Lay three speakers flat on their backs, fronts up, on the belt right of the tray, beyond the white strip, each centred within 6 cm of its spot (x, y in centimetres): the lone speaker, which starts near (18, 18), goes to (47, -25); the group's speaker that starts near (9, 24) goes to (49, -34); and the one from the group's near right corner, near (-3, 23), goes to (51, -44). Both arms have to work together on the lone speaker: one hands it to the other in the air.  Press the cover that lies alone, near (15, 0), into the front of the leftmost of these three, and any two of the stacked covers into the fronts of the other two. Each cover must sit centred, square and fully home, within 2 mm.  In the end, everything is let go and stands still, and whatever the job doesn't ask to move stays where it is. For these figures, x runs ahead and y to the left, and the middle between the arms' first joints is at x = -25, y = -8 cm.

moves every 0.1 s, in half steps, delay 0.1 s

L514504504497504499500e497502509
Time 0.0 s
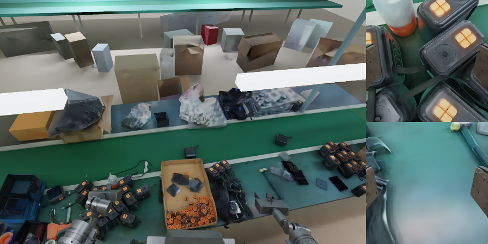C546 R631786368505564576600498495078e621759221 L405784370502583555600499498078e397775258

L545510511493518498500e487508538
L588516521487536500500e478512576
L617518526482552502500e472514613
L629514523479564507500e472508645
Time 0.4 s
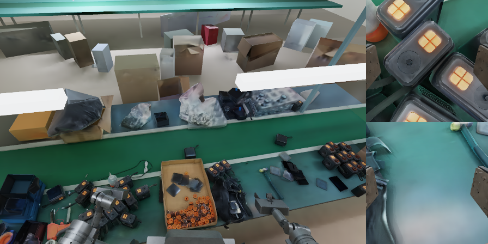C546 R631786368505564576600498495078e621759221 L422788373515588545596497473078e394776272

L620504515476568512500e473494663
L597492510474570518500e477478677
L566478509477568526500e484460679
L537464511480562529500e491446666
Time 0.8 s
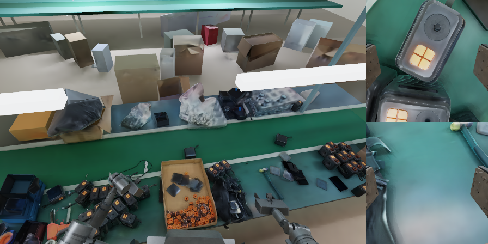C546 R631786368505564576600498495078e621759221 L444788375519597517571498429078e390772304

L512454513480552529500e496436648
L496450514483542526500e500436621
L490456514490530522500e501446585
L490470509496516514500e501466550
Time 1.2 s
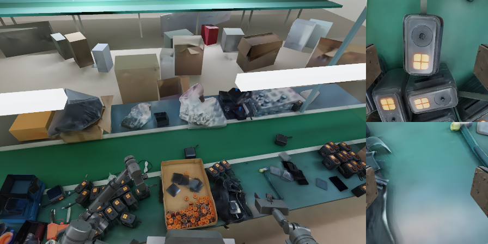C546 R631786368505564576600498495078e621759221 L445779377503600501545499411078e390762329

L495486504497506505500e500486519
L496496499
L496500499
hold
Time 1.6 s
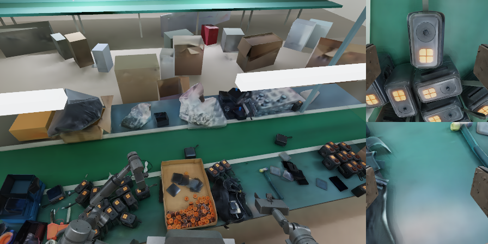C546 R631786368505564576600498495078e621759221 L444778378501600500542499409078e390759334

hold
L496500499
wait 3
L499506498500500500494
L499510498500500500494
L497518499
L498522501
L498526501
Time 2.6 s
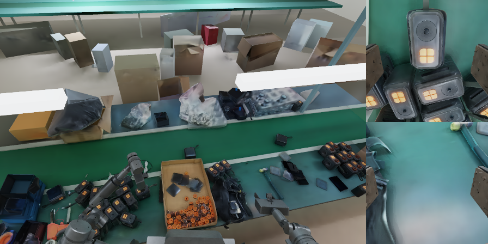C546 R631786368505564576600498495078e621759221 L444781377501600500542499409073e389760332

L498526501
L497526499
L499526498500498500500
L499526498
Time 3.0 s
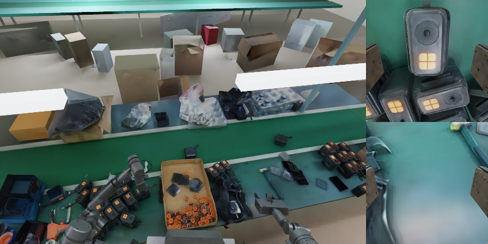C546 R631786368505564576600498495078e621759221 L444786377501600500542499409073e387761329

L497526499
L498524501
L498524501
L498526501
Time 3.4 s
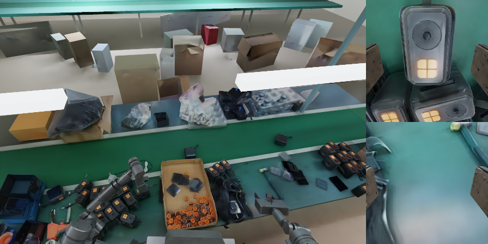C546 R631786368505564576600498495078e621759221 L444791377501600500543499410073e386763326

L499526498
L499526498
L500526500
L500526500
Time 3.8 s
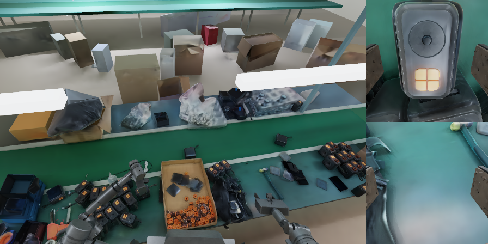C546 R631786368505564577600498495078e621759221 L443797377501600500543499410073e385764324

L498526501
L500520500
L499514498
L500508500500498500465
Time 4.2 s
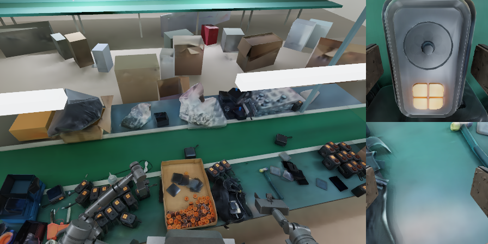C546 R631786368505564577600498495078e621759221 L443801377501600500543499410073e384764322

L500502500500498500465
L500500500500500500483
L500500500500500500486
L500500500500500500486
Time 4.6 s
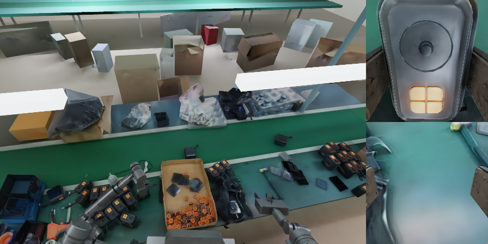C546 R631786368505564577600498495078e621759221 L443801377501600500543499410053e384764323

L500500500500500500486
L501492502
L503482503
L513464507499500496490
L521448514500500494490
L536436522499498484490
L551428528499496475490
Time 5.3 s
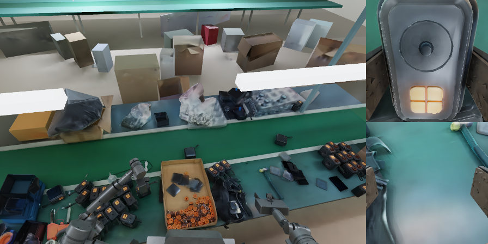C546 R631786368505564577600498495078e621759221 L447792380506600498544496410053e388763327

L561424533496496468490
L568424536495496464490
L570424537496494461490
L573426538496494461490
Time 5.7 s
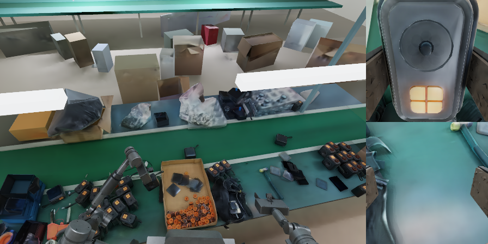C546 R631786368505564577600498495078e621759221 L460776387532595496545481412053e395761334

L572426536494496462490
L572424536494496462490
L570422537497496463490
L570422537497496463490
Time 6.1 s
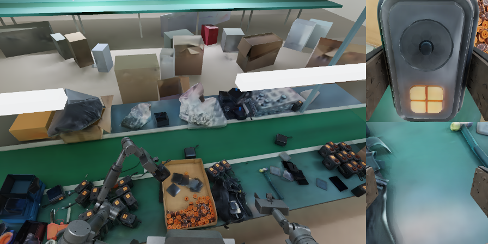C546 R631786368505564577600498495078e621759221 L475761395556582494540466415053e403759339

L570424537494494462490
L572424536494494462490
L571424534496496461490
L568426536496496461490
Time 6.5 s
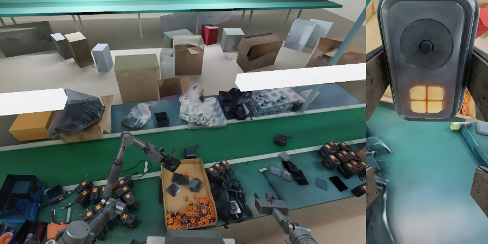C546 R631786368505564577600498495078e621759221 L490745403577563494533453418053e411756343

L568422536494496462490
L570422535494496462490
L570422535496494461490
L570424535496494461490
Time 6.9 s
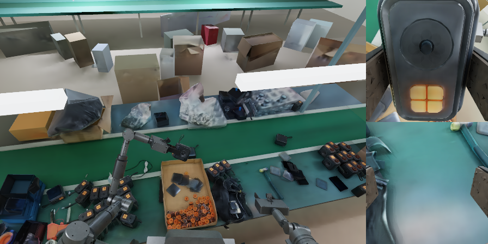C546 R631786368505564577600498495078e621759221 L506727412593535496519441421053e420755344

L562430531496496466490
L554440527495498472490
L539456519498498480490
L524470511498498486490
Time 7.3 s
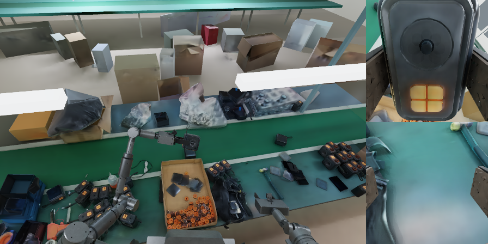C546 R631786368505564577600498495078e621759221 L516717416598519498510437423053e426754345

L512486505500500492490
L504496501
hold
hold
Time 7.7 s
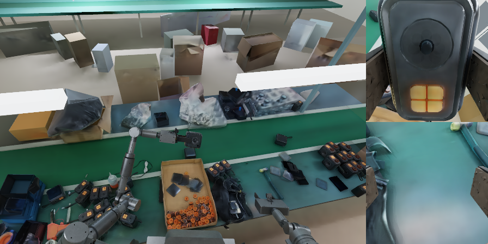C546 R631786368505564577600498495078e621759222 L517715417599516498508436423053e428753345

hold
R495502504501498502500e499502504
R479504515500496508500e500510513
R456508528503492516500e498522528
R434508544505488524500e495530539
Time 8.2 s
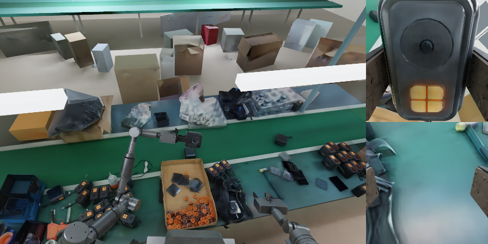C546 R626787371499564577600504498078e621762225 L517715417599515498508436423053e428753345

R413504556506482532500e494538554
R395492566509478537500e491542566
R378476573512476545500e488544575
R364460576513472548500e483544587
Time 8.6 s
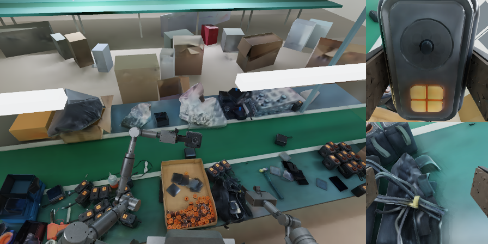C546 R605786385471555579594530514078e619769238 L517715417599515498508436423053e428753345

R357440574515468550500e479540593
R351418574519466553500e475536600
R353398567521466554500e471530603
R362384555522466552500e468522600
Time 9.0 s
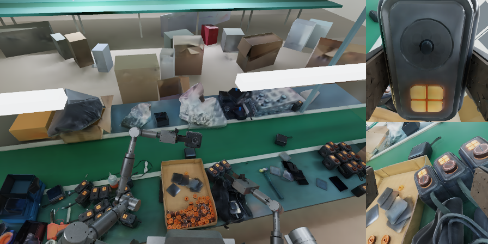C546 R574770400436526572570559540078e614777258 L517715417599515498508436423053e428753345

R370370547523466554500e465516603
R384362538522468552500e463508602
R400360529520470550500e461502596
R414362520519472548500e461496590
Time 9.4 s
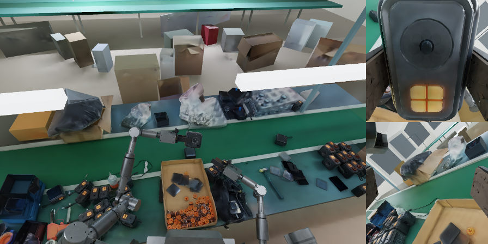C546 R549742409418487556533570563078e606779278 L517715417599515498508436423053e428753345

R433374514517476543500e464492580
R445386511516478539500e466488571
R456402507515482533500e468486560
R468420504510484526500e475488548
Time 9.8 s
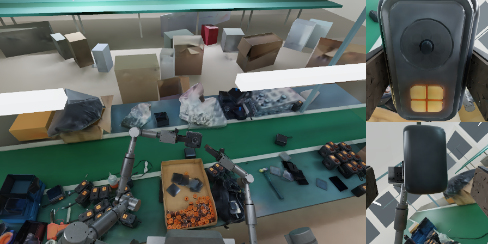C546 R537718411419457539501566575078e600777293 L517715417599515498508436423053e428753345

R480444502506490519500e483490533
R488468502504494511500e489494518
R496488499e496498508
hold
